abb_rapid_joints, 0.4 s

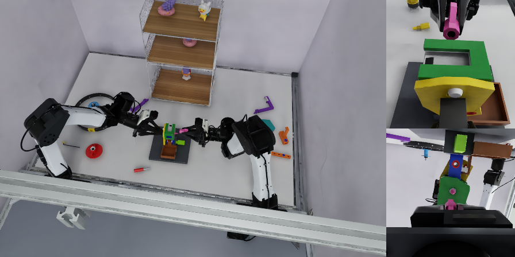R joints 32 120 40 80 -60 -6, 269 -54 126, -4 100 1, -99 -4 -11, 17. L joints -36 98 50 8 45 28, 263 64 113, 2 -87 -49, -100 -4 4, 20. Camera -390 -180 1202, 53 7 -84, 15 -99 1
T_ROB_R: MoveAbsJ [32.3,119.7,40.4,80.0,-59.9,-5.9], vmax, fine, tool0;
T_ROB_R: g_MoveTo 16.7;
T_ROB_L: MoveAbsJ [-35.9,97.9,49.7,7.8,45.4,27.6], vmax, fine, tool0;
T_ROB_L: g_MoveTo 20.2;

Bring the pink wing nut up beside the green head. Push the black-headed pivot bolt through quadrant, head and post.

T_ROB_R: MoveAbsJ [32.6,123.2,40.4,84.5,-59.4,-5.4], vmax, fine, tool0;
T_ROB_R: g_MoveTo 0.0;
T_ROB_L: g_MoveTo 0.0;
